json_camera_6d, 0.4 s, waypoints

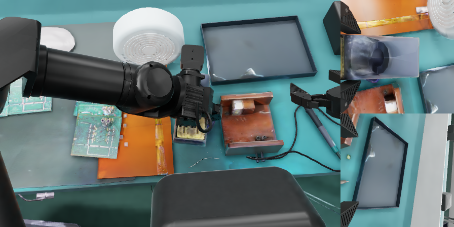R 357 -91 901, -28 -42 86, 94 -32 15, 108. L 56 4 887, 3 21 98, 99 10 -5, 84. Camera 911, 0 -44 -90
{"right": {"position": [0.357, -0.091, 0.901], "rotation": [-0.208, -0.850, -0.484, 0.937, -0.316, 0.151], "gripper": 0.108}, "left": {"position": [0.056, 0.004, 0.887], "rotation": [0.111, -0.972, 0.207, 0.993, 0.102, -0.054], "gripper": 0.084}}

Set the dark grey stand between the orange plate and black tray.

{"right": {"position": [0.357, -0.091, 0.901], "rotation": [-0.208, -0.850, -0.484, 0.937, -0.316, 0.151], "gripper": 0.108}, "left": {"position": [0.089, -0.094, 0.963], "rotation": [0.044, -0.986, 0.162, 0.999, 0.040, -0.030], "gripper": 0.060}}
